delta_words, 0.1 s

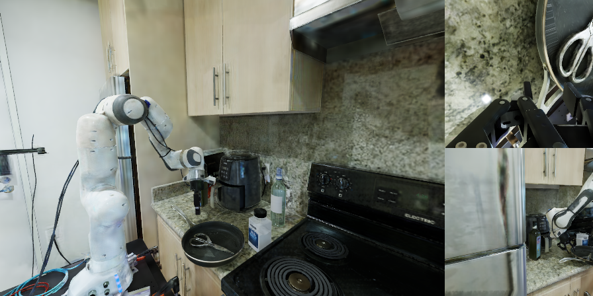R -130 466 873, 7 88 -47, 4 -47 -88, 40. Camera 549, 0 15 99, 100 1 0

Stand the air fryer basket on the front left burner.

R right 5 up 25 away 6 tipaway 4 cw 25 tipright 4 open 1
